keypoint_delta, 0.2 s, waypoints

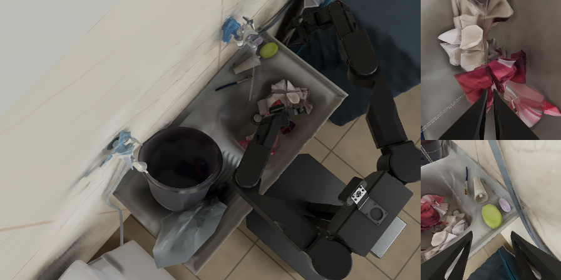R 328 1295 672, -71 69 -14, -20 0 98, 69. L 298 1408 357, 15 93 32, 31 26 -91, 10. Camera 1615, -1 99 17, 100 1 0

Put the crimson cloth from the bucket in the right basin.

R500500500501500496499500505 L511523501505498503510505484
